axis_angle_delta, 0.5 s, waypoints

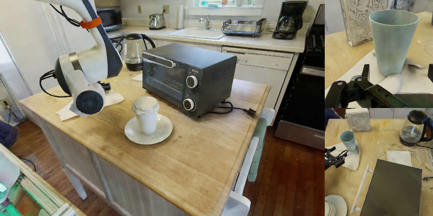R 440 90 86, 55 78 -28, 82 -58 0, 88. Camera 24 -564 413, 70 47 -54, 54 -84 -4

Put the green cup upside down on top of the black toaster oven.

position: 5.1 7.7 -1.7; rotation: -0.23 0.69 0.69 0.1
